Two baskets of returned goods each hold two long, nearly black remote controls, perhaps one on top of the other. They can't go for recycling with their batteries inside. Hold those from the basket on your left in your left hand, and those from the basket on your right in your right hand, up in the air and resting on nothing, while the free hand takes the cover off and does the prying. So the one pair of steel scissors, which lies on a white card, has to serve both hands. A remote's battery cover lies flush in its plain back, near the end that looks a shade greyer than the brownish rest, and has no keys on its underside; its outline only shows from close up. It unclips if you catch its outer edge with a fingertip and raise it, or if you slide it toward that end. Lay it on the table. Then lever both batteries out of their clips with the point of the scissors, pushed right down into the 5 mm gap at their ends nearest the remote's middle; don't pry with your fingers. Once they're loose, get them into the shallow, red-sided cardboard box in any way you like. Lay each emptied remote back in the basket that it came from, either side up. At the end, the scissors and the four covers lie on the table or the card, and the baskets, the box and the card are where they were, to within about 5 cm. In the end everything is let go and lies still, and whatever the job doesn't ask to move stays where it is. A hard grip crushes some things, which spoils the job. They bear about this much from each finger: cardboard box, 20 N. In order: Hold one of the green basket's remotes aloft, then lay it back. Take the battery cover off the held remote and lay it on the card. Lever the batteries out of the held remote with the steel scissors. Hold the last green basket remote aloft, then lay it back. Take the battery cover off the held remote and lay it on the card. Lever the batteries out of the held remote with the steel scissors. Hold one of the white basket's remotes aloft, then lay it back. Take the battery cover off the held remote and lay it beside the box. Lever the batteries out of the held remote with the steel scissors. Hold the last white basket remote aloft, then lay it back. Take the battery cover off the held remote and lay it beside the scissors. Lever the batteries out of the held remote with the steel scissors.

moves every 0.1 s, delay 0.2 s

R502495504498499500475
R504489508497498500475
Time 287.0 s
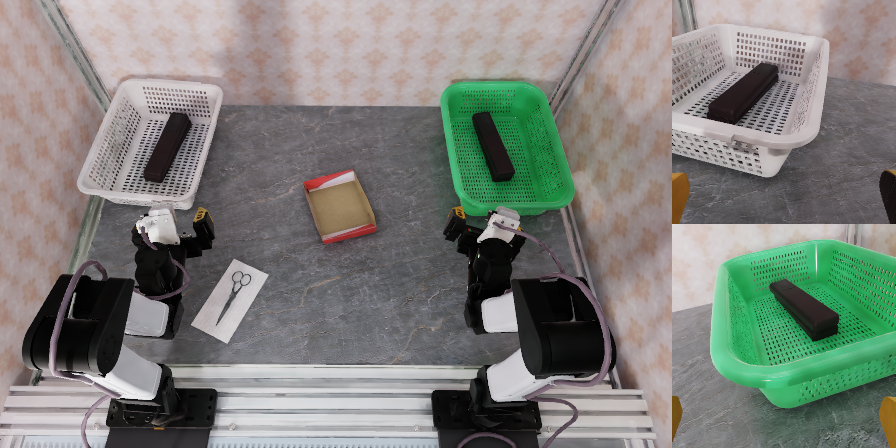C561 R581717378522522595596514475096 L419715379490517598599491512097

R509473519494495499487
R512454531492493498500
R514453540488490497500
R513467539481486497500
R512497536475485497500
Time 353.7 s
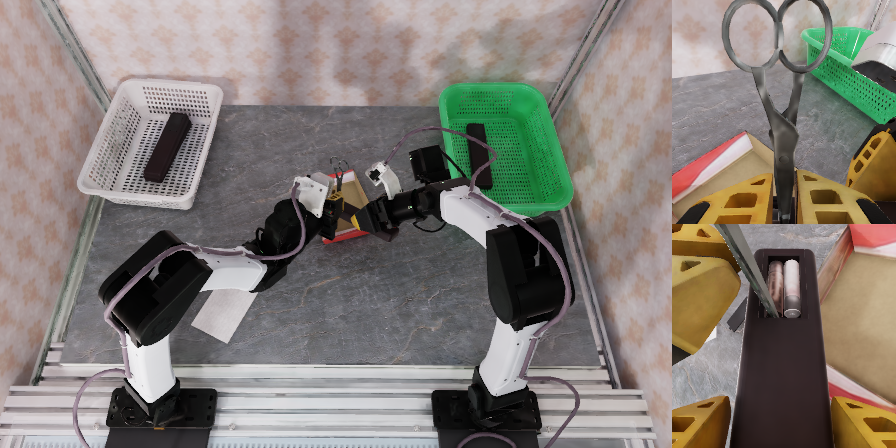C561 R513719377421560514551551569047 L505710388554523581584486448010

L498505500
L498505500
L498504501
L498503501
L498503501
L500503500501500503491
L501503499502501504491
L502503497505503510491
L504503496509505515491
L506503494512507520491
L507504493514509522491
L507503493515509524491
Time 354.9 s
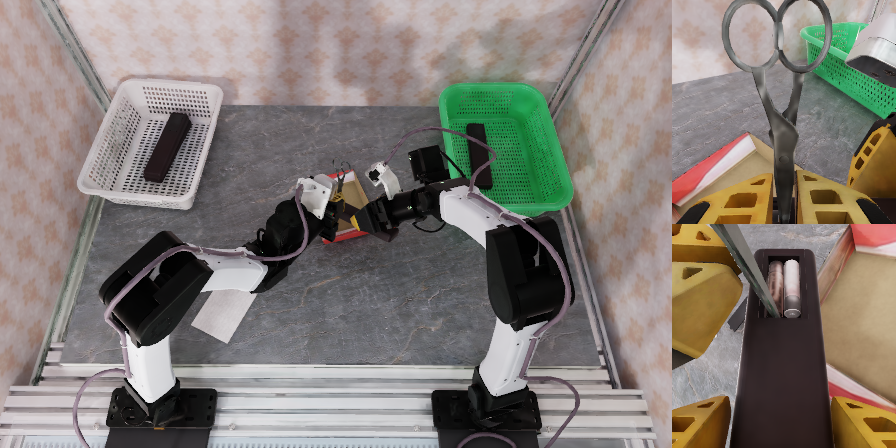C561 R513719377421560513551551569047 L505710387554523581584494446010

R501500502 L507503493515510524491
R502500502 L507503493515509524491
R502500502 L507503494516510525491
R502500502 L506503495514508522491
R502500502 L504503496512507518491
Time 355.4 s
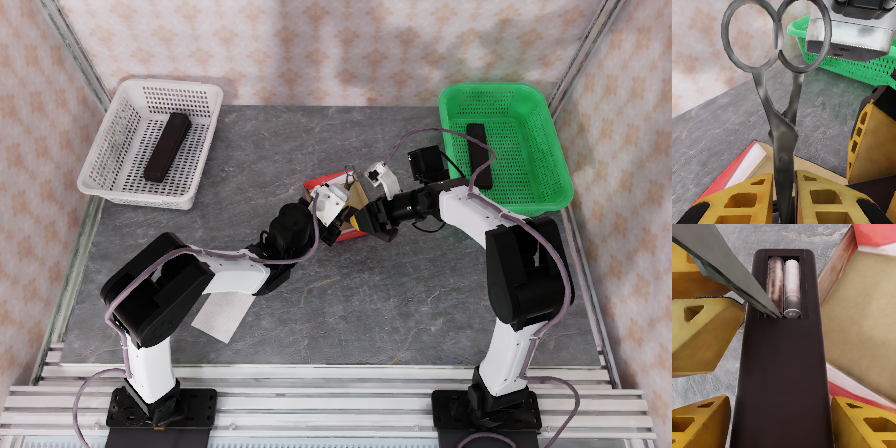C561 R513719377421560513551552569047 L507710385555524580577521440010

R502501502 L502503497507505512491
R501500502 L503501497505504507491
R501500502 L503501497503503504491
R501500502 L503501497502503502491
R501500502 L503500498
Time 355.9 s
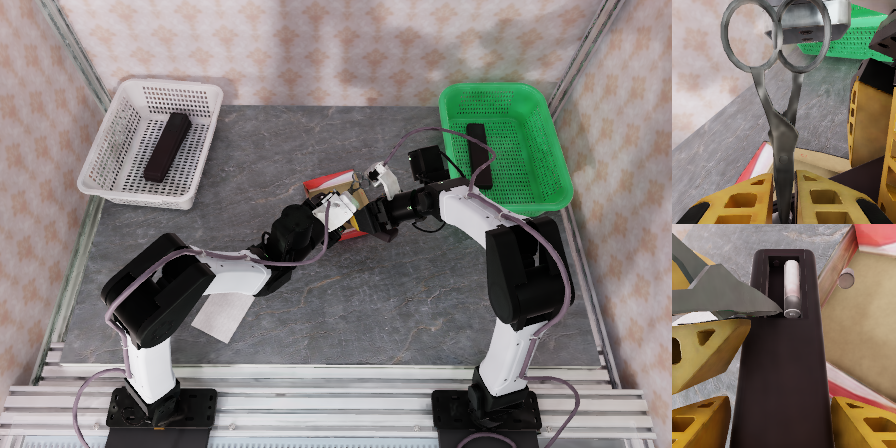C561 R513719377421560513550552569047 L508711385555525579569539439010

R501500502 L503500498
L503500498
L503500498
L503500498
L503500498
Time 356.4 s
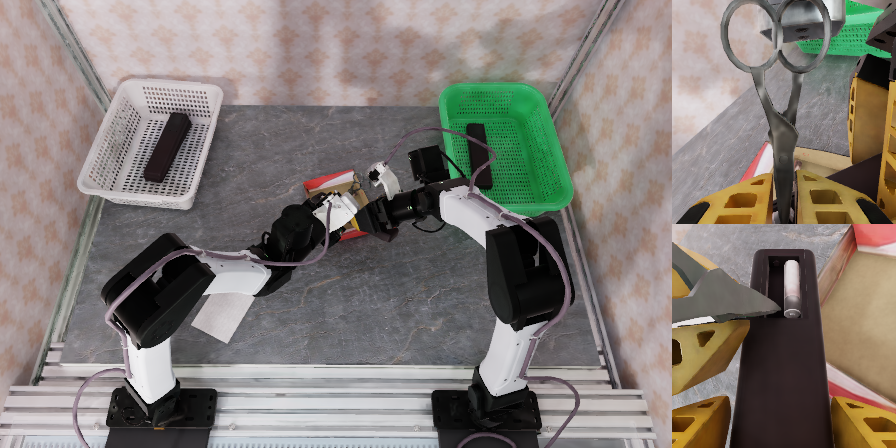C561 R513719377421560513551552569047 L508711385555526579568542439010

L502500498
L502500498
L502500498
L502500499
L502500499
L502500499
L502500499
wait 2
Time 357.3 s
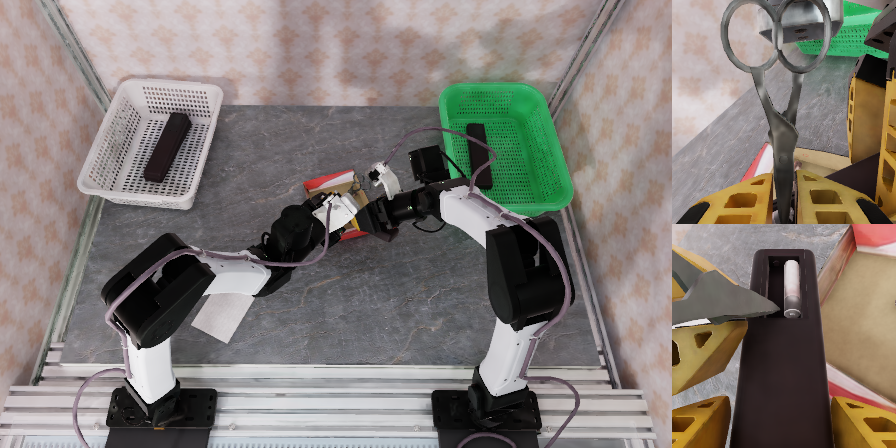C561 R513719377421560513551552569047 L508711385556525579567542439010

L501499500499500498491
L501498500498499496491
L501495501496498490491
L501491502494497485491
L501489503492495481491
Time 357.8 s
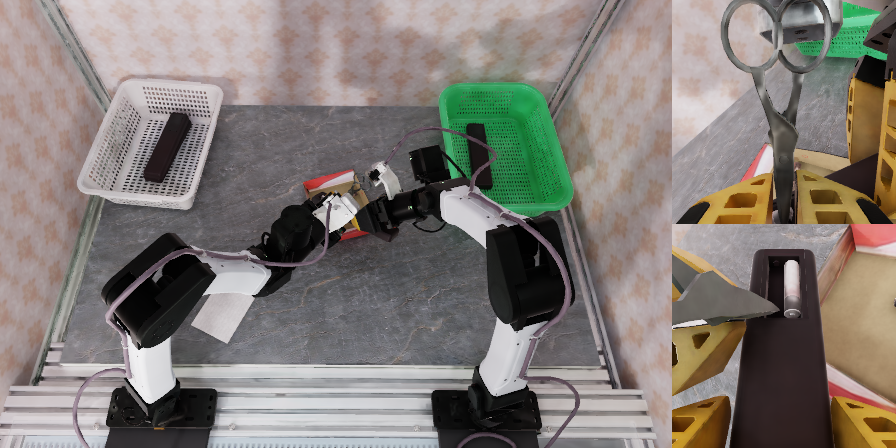C561 R513719377421560513551552569047 L508711385556525579568541439010

L500488504491494478491
L499489505489494476491
L498490504488494475491
R498500499 L498490504487494475491
R498500499 L499491504487494475491
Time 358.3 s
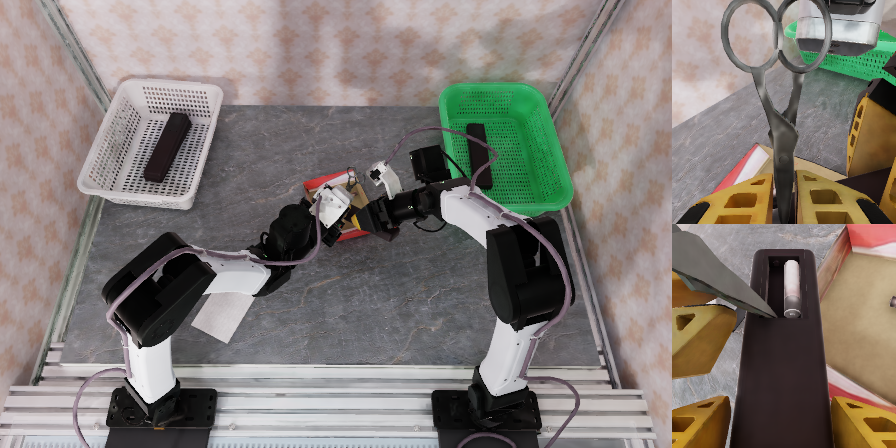C561 R514719378421560514552551569047 L507710385556522580577521440010

R498500499 L500491503489495479491
R498499498 L501491502491496482491
R496497495499497503490 L502492501495498489491
R493495492498496505490 L503493500499500495491
R493495492498496505490 L504493499
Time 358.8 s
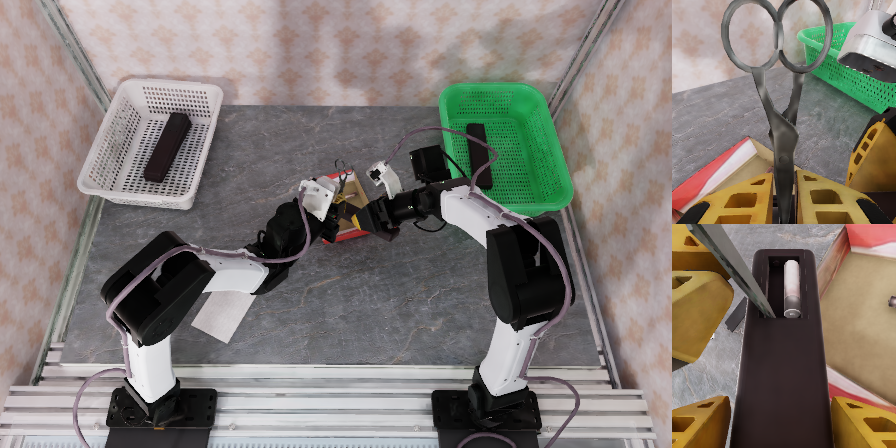C561 R514720378422560514552551569047 L506710387554522581584495445010

R493495492498496505490 L504493499
R493495492498496505490 L504493499
R494495492498496505490 L504493499
R494495493498497504490 L503496499501501500491
R495496494498497503490 L503499498500501502491
R497497496499498502490 L502502498502503508491
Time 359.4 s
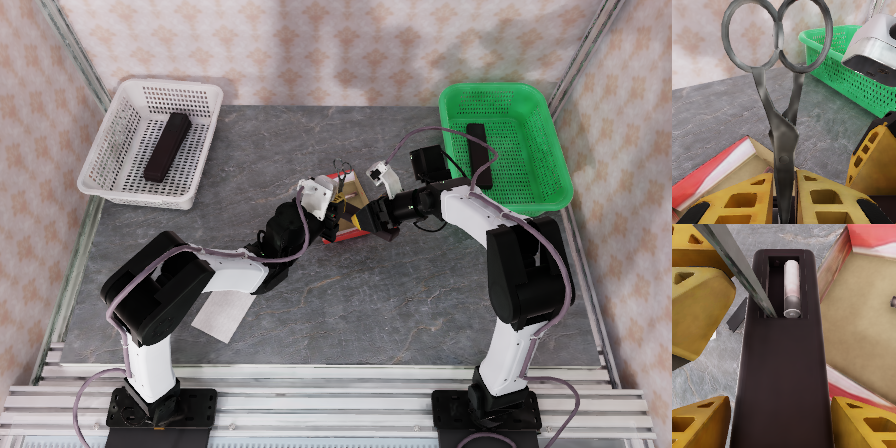C561 R514719377421560513551552569047 L505710387554521581584493446010

R498499497 L502505497505504513491
L503506496508505518491
L503506495510506522491
L504507495512506524491
L504507495513507525491
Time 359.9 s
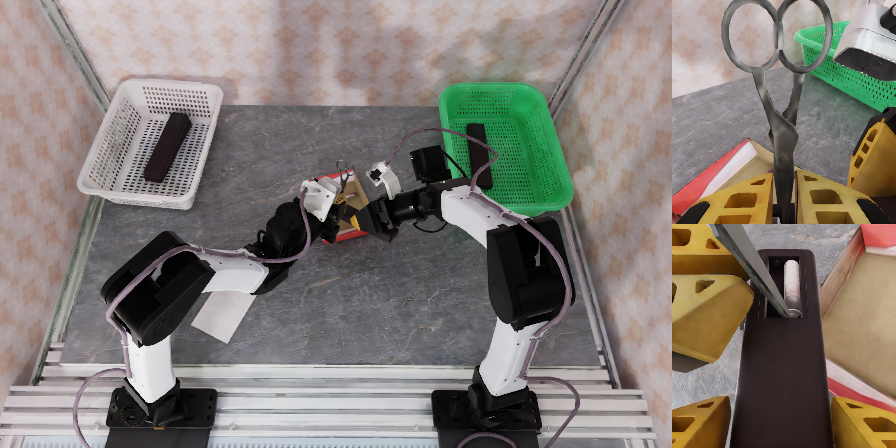C561 R513718376419557511548555569047 L506710386555521580582504443010

L503506495513507525491
L503506495513507526491
R501501501 L502507496511505523491
R501501501 L501507497509504520491
R502501502 L499507498505502515491
